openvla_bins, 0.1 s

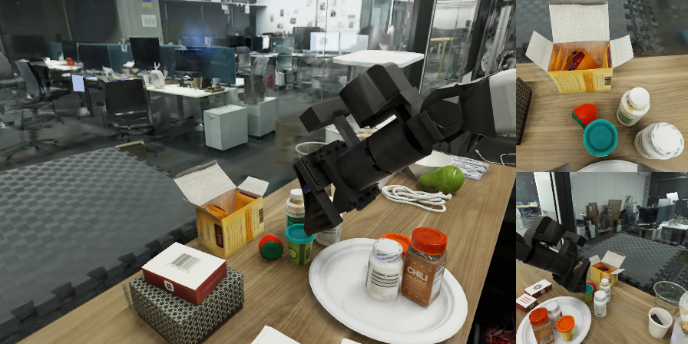R 105 75 527, -53 43 73, 68 -30 67, 74. Camera 374, -1 -92 -39

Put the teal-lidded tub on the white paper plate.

128 128 128 128 128 128 254
